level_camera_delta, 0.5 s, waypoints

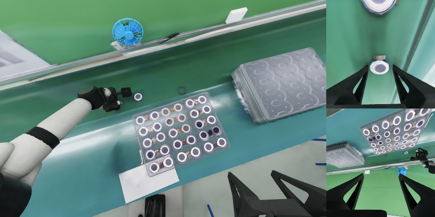R 184 268 -72, -3 83 56, -100 -2 -3, 90. L -255 609 192, -1 100 1, 33 1 -94, 61. Camera 589, 0 97 26, 100 0 0

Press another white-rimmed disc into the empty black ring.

L496443477499500500501
